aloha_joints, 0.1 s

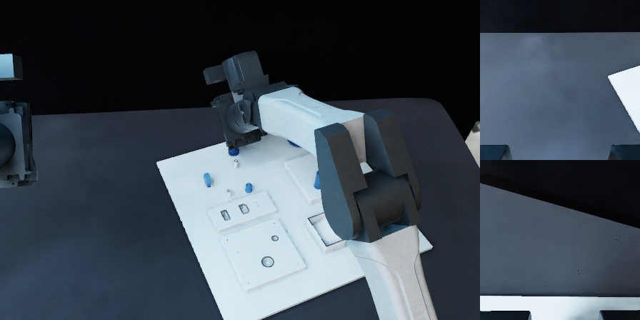R joints 18 138 114 -22 0 0, 571 -61 34, 65 22 -73, 32 -95 0, 12. L joints 0 73 73 -42 1 1, 340 244 227, 74 -3 -67, -3 -100 1, 23. Camera -119 3 709, 69 -8 -72, -10 -99 1
[-0.006, 1.282, 1.269, -0.727, 0.024, 0.009, 0.31, 0.319, 2.415, 1.985, -0.384, -0.006, 0.002, 0.16]

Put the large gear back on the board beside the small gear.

[-0.006, 1.282, 1.269, -0.727, 0.024, 0.009, 0.31, 0.321, 2.423, 1.995, -0.393, 0.002, 0.008, 0.00]
